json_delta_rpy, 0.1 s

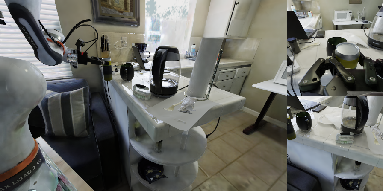R 534 259 455, 79 -57 -21, -59 -81 -2, 57. Camera 26 -379 579, 75 51 -42, 57 -82 2

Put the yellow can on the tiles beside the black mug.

{"arm": {"position": {"x": 23.2, "y": 5.7, "z": 8.9}, "rotation": {"roll": 0.0, "pitch": 0.0, "yaw": -0.4}, "grip": 0.19}}
